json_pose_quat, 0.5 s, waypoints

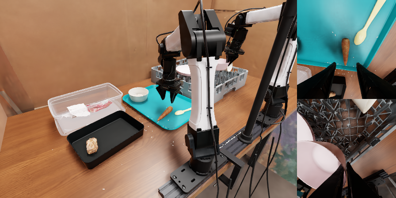R 313 -351 185, 14 3 -99, -72 -68 -12, 4. L 313 119 97, -2 0 -100, -95 -31 2, 49. Camera -173 564 475, 72 -49 -50, -57 -82 -1
{"right": {"position": [0.313, -0.351, 0.185], "rotation": [0.043, -0.915, 0.396, -0.057], "gripper": 0.004}, "left": {"position": [0.313, 0.119, 0.097], "rotation": [0.005, 0.809, -0.588, -0.009], "gripper": 0.049}}

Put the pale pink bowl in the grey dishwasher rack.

{"right": {"position": [0.314, -0.374, 0.180], "rotation": [0.055, -0.913, 0.401, -0.043], "gripper": 0.000}, "left": {"position": [0.314, 0.120, 0.096], "rotation": [0.001, 0.808, -0.589, -0.007], "gripper": 0.050}}
